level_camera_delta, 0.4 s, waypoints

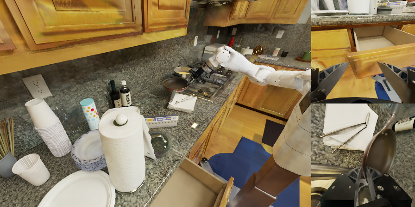R 255 455 922, -57 80 18, -79 -59 14, 8. L 141 662 18, -53 50 69, 80 1 61, 78. Camera 580, 0 57 82, 100 0 0

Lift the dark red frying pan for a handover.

R534493489501499502492 L500439507498506498500
